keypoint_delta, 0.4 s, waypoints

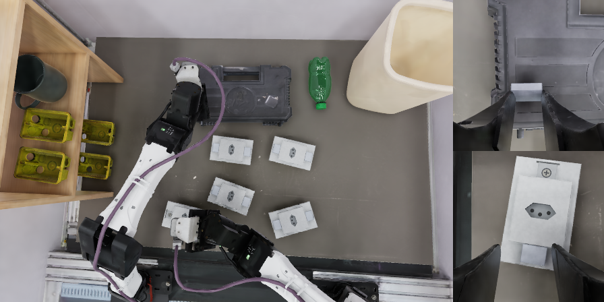R -134 769 -126, -81 59 2, 7 6 100, 50. L -125 767 234, 8 72 69, 99 -10 -1, 26. Camera 861, -6 99 11, 100 6 0

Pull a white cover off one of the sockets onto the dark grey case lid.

R503499488496505541514497530 L505508533481468527534459531
